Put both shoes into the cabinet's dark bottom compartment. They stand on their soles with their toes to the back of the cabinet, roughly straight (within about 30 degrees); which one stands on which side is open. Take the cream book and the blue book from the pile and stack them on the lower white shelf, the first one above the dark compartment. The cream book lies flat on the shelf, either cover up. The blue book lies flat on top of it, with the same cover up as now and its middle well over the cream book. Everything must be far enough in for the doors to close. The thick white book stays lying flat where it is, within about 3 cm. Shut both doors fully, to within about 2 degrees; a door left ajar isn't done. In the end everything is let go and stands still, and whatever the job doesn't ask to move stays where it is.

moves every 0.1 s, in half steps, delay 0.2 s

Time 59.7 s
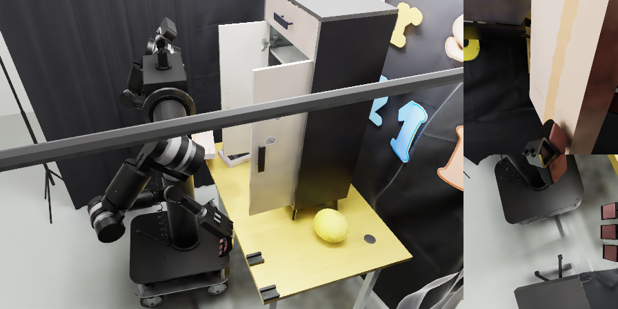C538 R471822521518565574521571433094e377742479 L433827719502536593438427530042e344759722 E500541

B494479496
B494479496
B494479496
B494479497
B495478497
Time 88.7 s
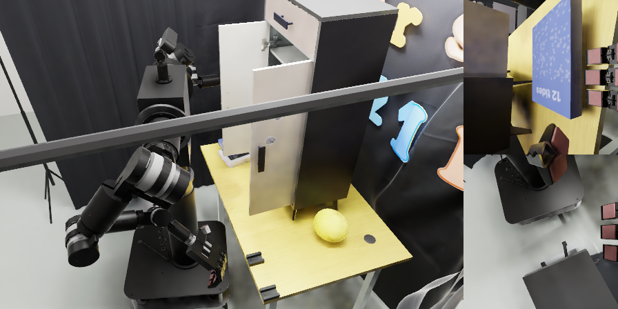C538 R464822485528565571512571430094e365742456 L520837771585552502544426551077e434748760 E500541

L517522461
L517508461
L517504461
L517504459
L510502477
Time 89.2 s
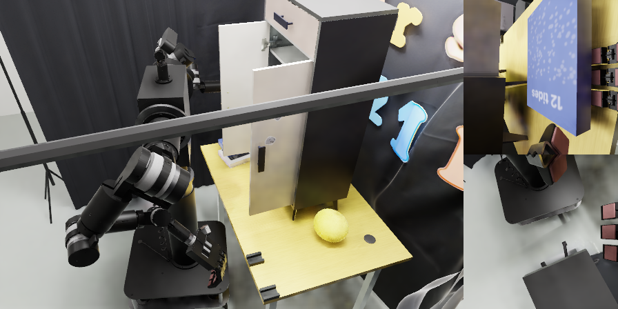C538 R464822485528565571512571430094e365742456 L524844761585553502544426551077e437752755 E500541

L502502496
hold
hold
hold
L500500500500500500495
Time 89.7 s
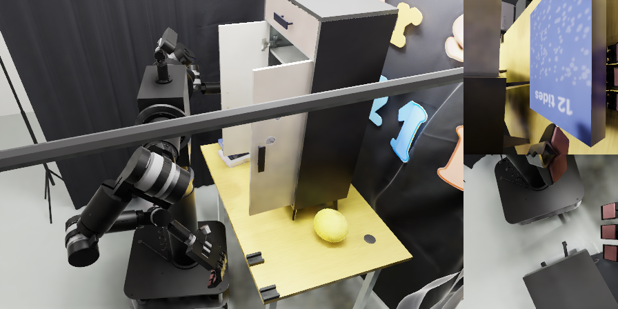C538 R464822485528565571512571430094e365742456 L526844757585553502544426551077e438753754 E500541

L500500500500500500495
L500500500500500500489
L500500500500500500495
L500500500500500500489
L500500500500500500489
L500498500500500500495
